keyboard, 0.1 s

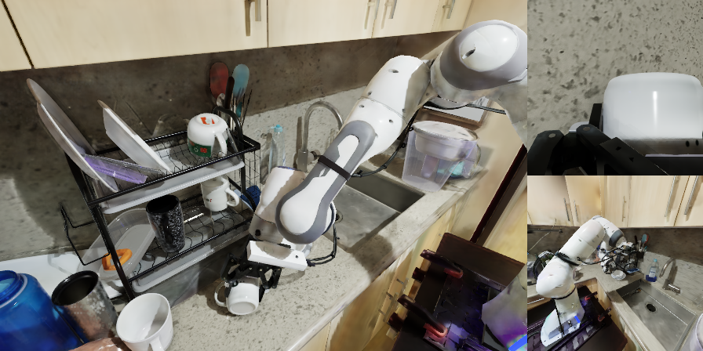R -63 593 389, -35 85 -40, -90 -42 -12, 82. Camera 633, -1 52 86, 100 2 0

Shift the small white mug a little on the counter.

> d2 r21 s1 i4 q1 l4 x40
